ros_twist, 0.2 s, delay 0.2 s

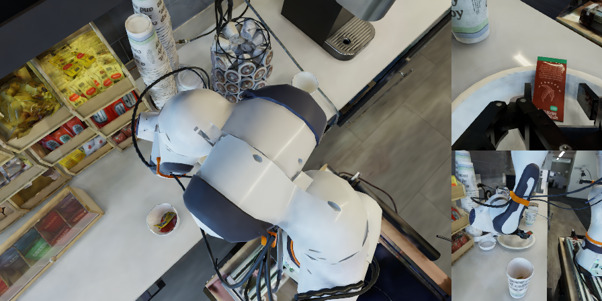R 365 -91 27, -56 -65 -52, -76 65 0, 54. Camera 176 153 882, 23 -21 -95, -68 -74 0

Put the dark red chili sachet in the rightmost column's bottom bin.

twist: {linear: {x: -0.001, y: -0.002, z: 0.000}, angular: {x: 0.00, y: 0.00, z: 0.00}}
gripper: {position: 0.054}
